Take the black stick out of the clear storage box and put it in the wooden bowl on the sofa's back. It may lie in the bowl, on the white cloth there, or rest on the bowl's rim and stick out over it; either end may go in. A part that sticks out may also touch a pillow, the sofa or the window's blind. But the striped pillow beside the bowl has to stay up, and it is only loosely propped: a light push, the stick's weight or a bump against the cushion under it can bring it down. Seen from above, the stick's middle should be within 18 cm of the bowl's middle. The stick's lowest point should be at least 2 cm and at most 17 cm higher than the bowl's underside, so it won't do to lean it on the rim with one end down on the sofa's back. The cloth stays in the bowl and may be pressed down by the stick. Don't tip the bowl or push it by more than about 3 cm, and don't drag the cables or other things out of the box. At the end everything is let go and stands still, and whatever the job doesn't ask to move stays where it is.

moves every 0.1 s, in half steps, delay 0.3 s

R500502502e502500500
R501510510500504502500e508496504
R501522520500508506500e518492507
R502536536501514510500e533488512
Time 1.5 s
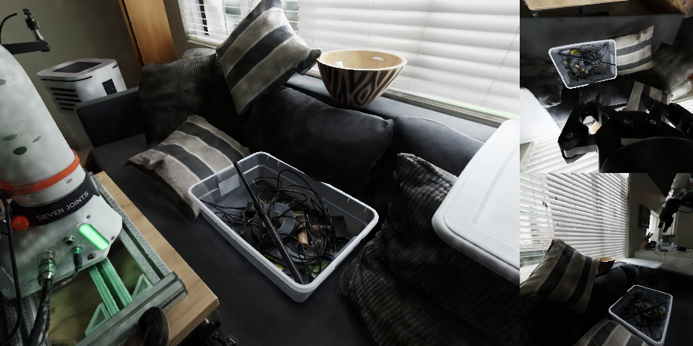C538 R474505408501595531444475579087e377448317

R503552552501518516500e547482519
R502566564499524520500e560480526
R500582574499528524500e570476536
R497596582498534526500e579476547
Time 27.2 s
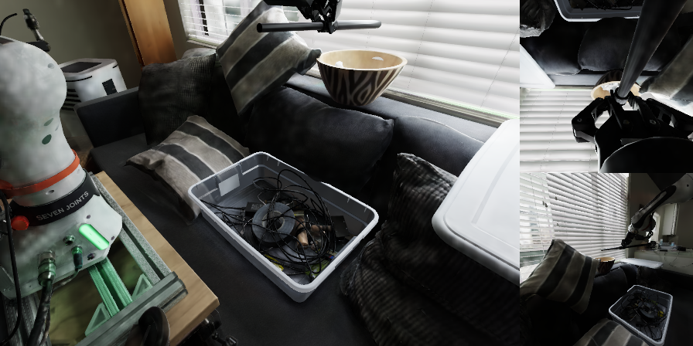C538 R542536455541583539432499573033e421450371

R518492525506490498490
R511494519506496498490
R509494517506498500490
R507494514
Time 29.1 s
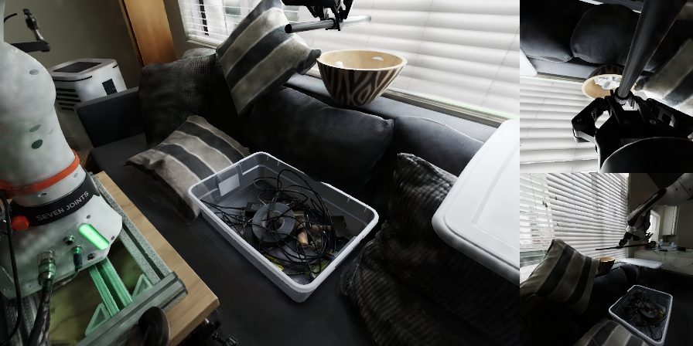C538 R548536461535581546421499561033e428455375

R540582526485506509490
R538576526487506509490
R531566522486504507490
R529556518488504505490
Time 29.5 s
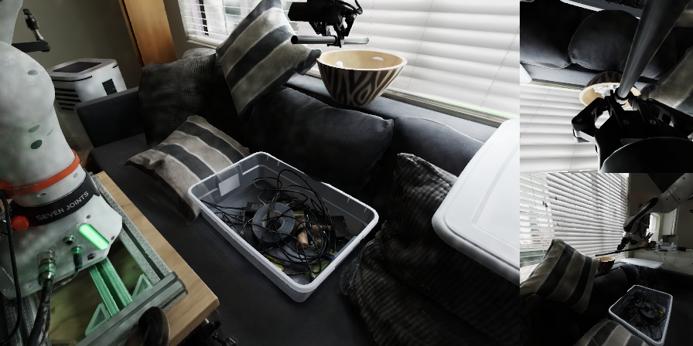C538 R551549464531586541421499561033e433461382

R523546513490504505490
R519538511492504504490
R514524503494504502490
R508516498494504502490
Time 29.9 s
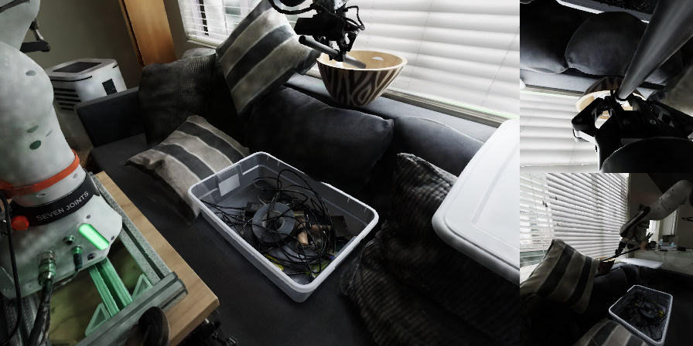C538 R555559468528589537421500561033e437469389

R506510492494504502490
R503508490494504504490
R501508490494504504490
R501508490494504504490
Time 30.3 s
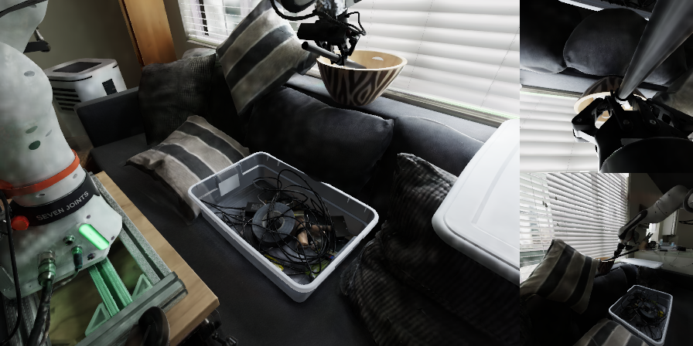C538 R556562470528589536421500561033e439472391

R501508490496504502490
R502506492
R502504492
R502502494
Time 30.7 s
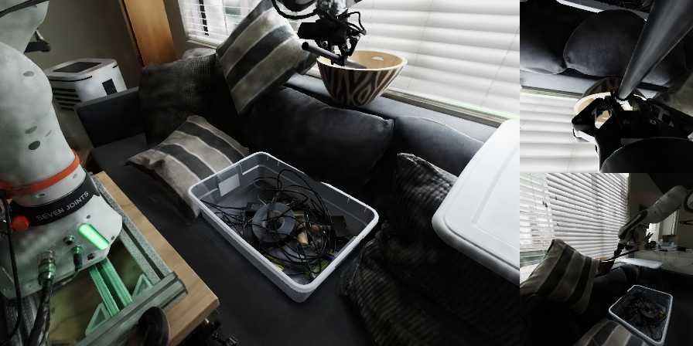C538 R556563469528590535421500562033e440473391

R500500496
hold
hold
hold
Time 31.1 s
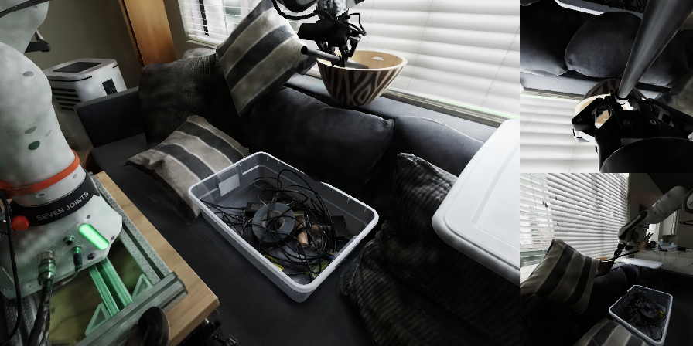C538 R557563469528590534422500563033e440473391

hold
R498500500500500500526
R498500500500500500526
R498500500500500500526
R498500500500500500518
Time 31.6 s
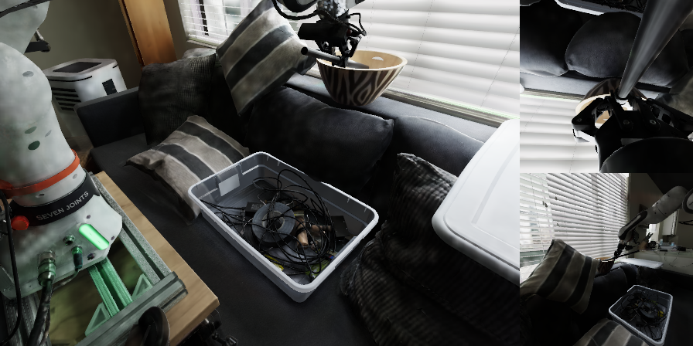C538 R557563468528590534422500563033e440473391

R496500502500498500510
R496500502
R496500502
R496500502
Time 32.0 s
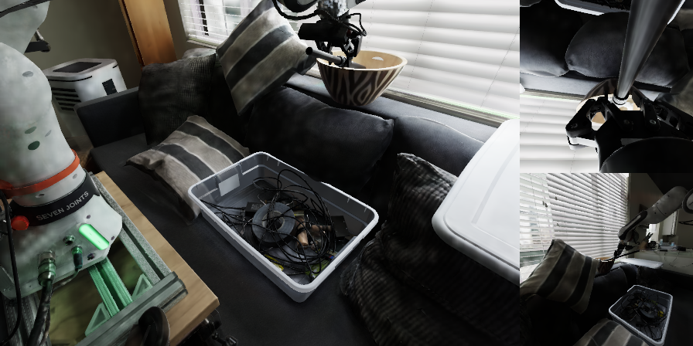C538 R557563468528590534422500563058e440473391

hold
R496500502
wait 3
R494480492
R487462485
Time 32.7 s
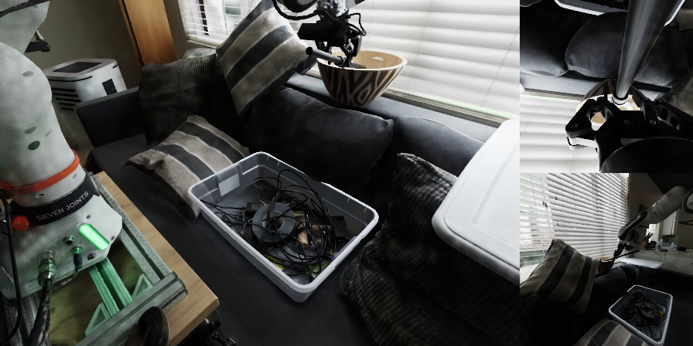C538 R557563468528590534422500563059e440473391

R476434471500500500510
R465416458498500502510
R453404445498502502515
R442398437498502504507
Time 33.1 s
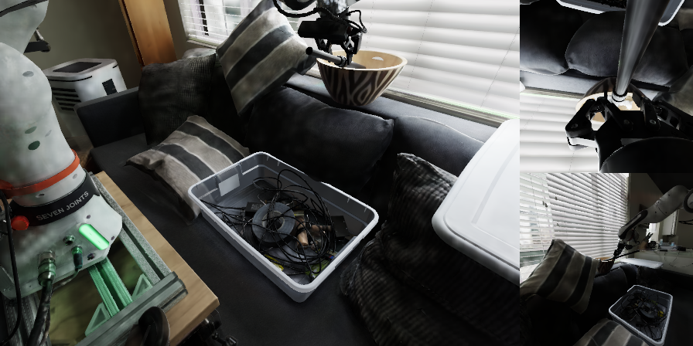C538 R557561469528590534422501562060e439472390

R436398432498504504513
R434400430498504506508
R440418437500506506510
R447436447500506506500
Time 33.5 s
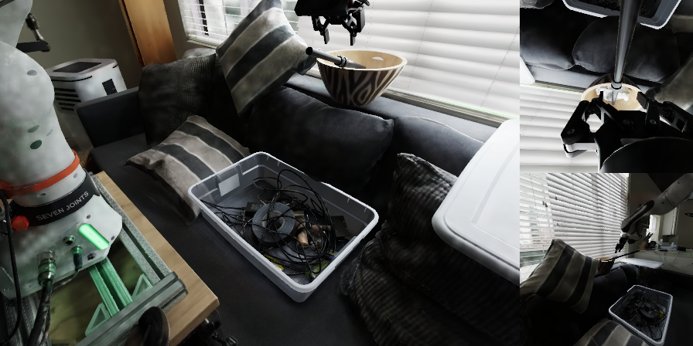C538 R554546464529589534421502561077e434463384

R460466462500506504500
R472490474500504504500
R483506483498504504500
R491512489498506502500
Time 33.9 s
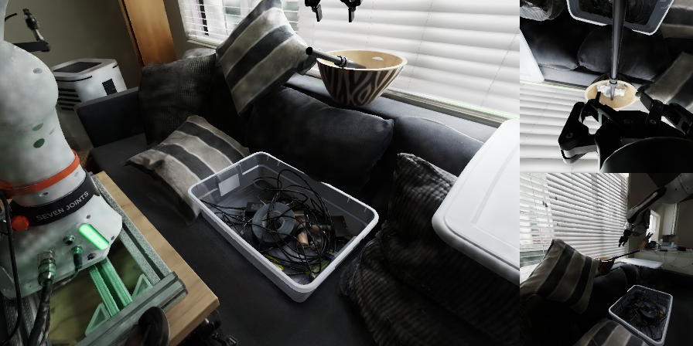C538 R547532457528589534421502561087e427455375

R495510490
R496506492
R498502494
R500500496
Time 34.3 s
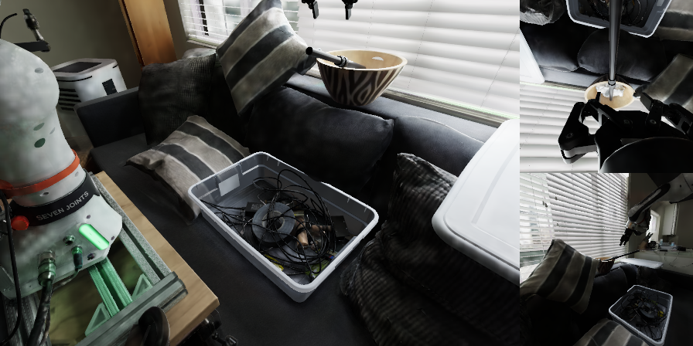C538 R545531455528590534421501561087e426453373

hold
hold
hold
hold
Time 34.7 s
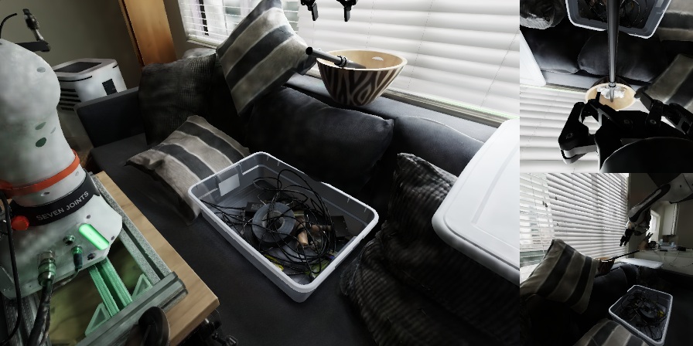C538 R544532454528590533422501563087e425452373

hold
hold
hold
hold
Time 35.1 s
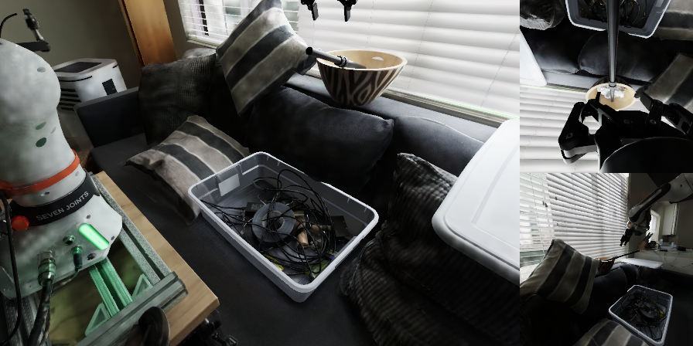C538 R544531454528590533422501563087e425452373

hold
hold
hold
hold
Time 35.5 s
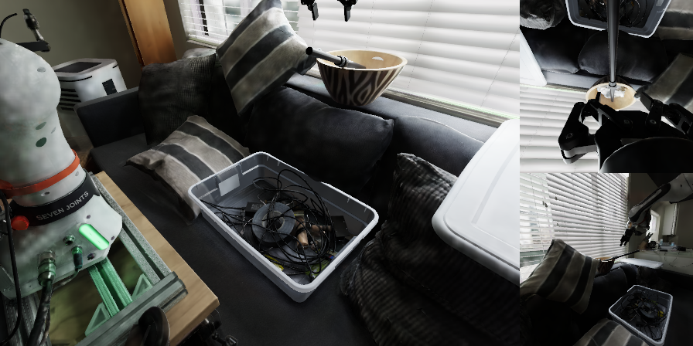C538 R544531454528590533422501563087e425452373

hold
hold
hold
hold
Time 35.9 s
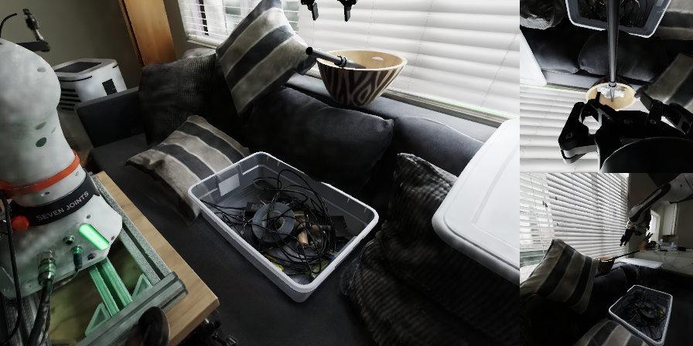C538 R544531454528590533422501563087e425452373

hold
hold
hold
hold
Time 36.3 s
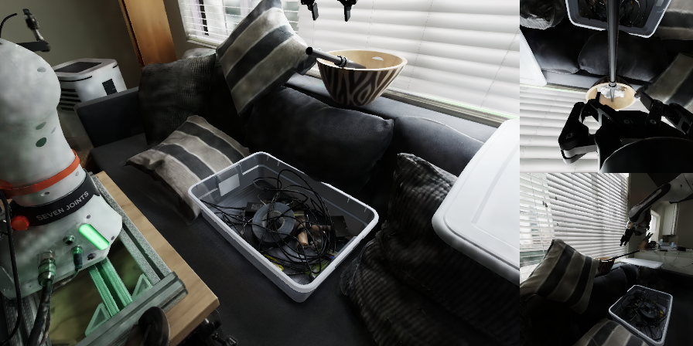C538 R544531454528590533422501563087e425452373

done
